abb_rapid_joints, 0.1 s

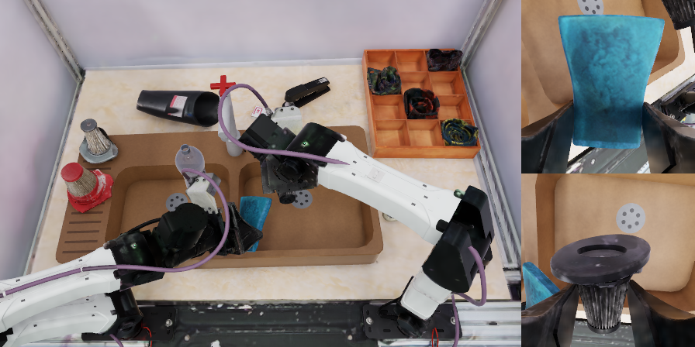R joints 55 93 89 -63 23 43, 245 -43 199, 51 7 -86, 11 -99 -1, 46. L joints -61 52 29 -8 -12 -50, 156 40 149, 58 -64 -50, -30 -74 60, 60. Camera -167 -31 964, 49 4 -87, 0 -100 -5
T_ROB_R: MoveAbsJ [54.5,93.4,89.5,-63.0,23.2,43.1], vmax, fine, tool0;
T_ROB_R: g_MoveTo 45.9;
T_ROB_L: MoveAbsJ [-60.6,52.0,29.5,-8.4,-11.6,-50.4], vmax, fine, tool0;
T_ROB_L: g_MoveTo 60.3;

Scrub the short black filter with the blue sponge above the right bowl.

T_ROB_R: g_MoveTo 1.0;
T_ROB_L: MoveAbsJ [-60.6,52.2,29.1,-8.1,-11.2,-49.7], vmax, fine, tool0;
T_ROB_L: g_MoveTo 19.4;
